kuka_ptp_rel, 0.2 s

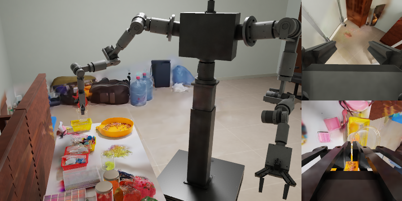R joints 74 -58 -50 -72 24 92 18, 264 -849 172, -23 -24 -94, -65 -68 33, 3. L joints 77 97 -97 -81 11 45 -16, 698 464 223, 74 -1 -67, -2 -100 0, 74. Torso joints 147. Base. Camera 1673 414 930, -84 -42 -34, -44 90 0

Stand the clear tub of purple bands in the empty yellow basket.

R: PTP_REL {A1 -1.51, A2 0.50, A3 1.34, A4 4.11, A5 0.85, A6 -3.80, A7 -2.74}
R: GRIP(0.0)
